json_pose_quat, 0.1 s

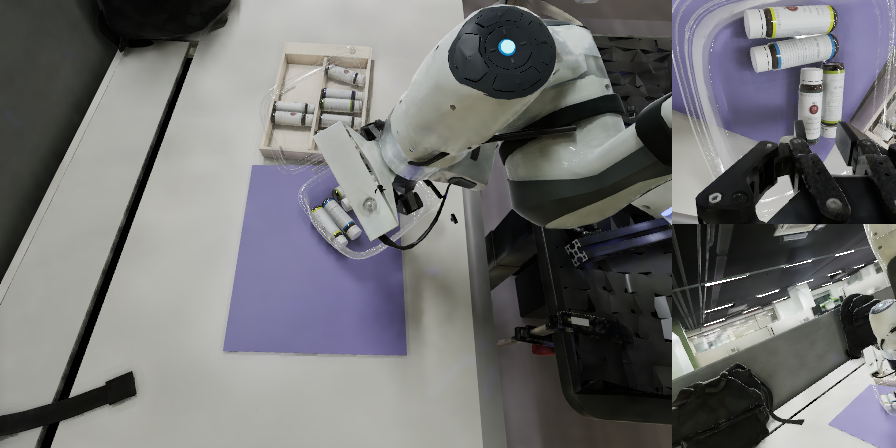R 413 20 64, 19 -28 -94, 51 -79 33, 33. Camera 452 351 566, 3 -45 -89, -100 -7 0
{"arm": {"position": [0.413, 0.020, 0.064], "rotation": [0.162, 0.945, 0.280, 0.051], "gripper": 0.033}}

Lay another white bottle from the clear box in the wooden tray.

{"arm": {"position": [0.416, 0.018, 0.045], "rotation": [0.162, 0.944, 0.285, 0.049], "gripper": 0.032}}
